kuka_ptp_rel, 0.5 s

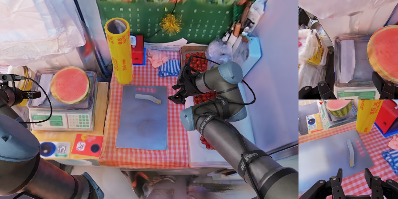R joints -70 -98 -122 -28 115 -44, 519 -133 320, 20 53 -82, 93 -36 -1, 53. L joints -44 -104 -127 -15 67 43, 549 526 259, 57 -2 -82, -4 -100 0, 81. Camera 93 -6 1147, 43 -3 -90, 0 -100 3

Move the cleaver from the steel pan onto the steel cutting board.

R: PTP_REL {A1 2.12, A2 -11.05, A3 0.08, A4 10.86, A5 0.65, A6 -1.17}
R: GRIP(50.3)
L: PTP_REL {A1 -1.76, A2 -12.88, A3 2.77, A4 10.81, A5 0.59, A6 -1.81}
L: GRIP(81.6)
